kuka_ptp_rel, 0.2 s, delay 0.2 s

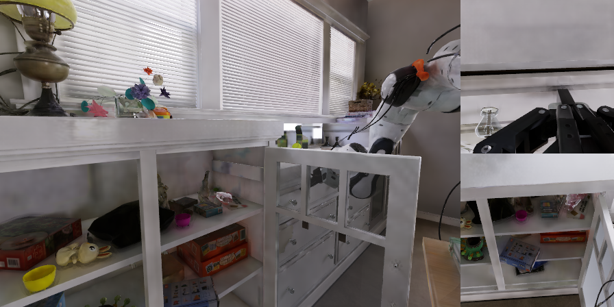R joints -66 68 10 -81 -74 205 -149, 564 -543 -334, 72 -26 -64, -28 -96 7, 0. Camera 210 538 -28, 59 -80 -11, -81 -59 -1

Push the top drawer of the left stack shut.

PTP_REL {A1 0.10, A2 0.12, A3 -0.22, A4 0.25, A5 -0.10, A6 0.32, A7 0.08}
